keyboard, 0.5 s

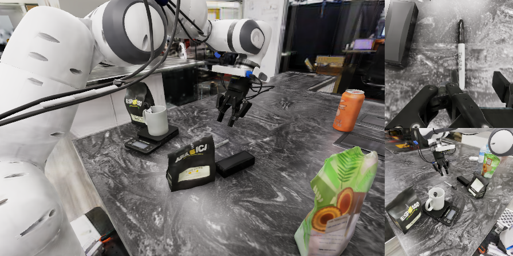R 103 305 637, -40 86 -31, -62 0 79, 45. Camera 390, -2 45 89, 100 5 0

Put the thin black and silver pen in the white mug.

> f3
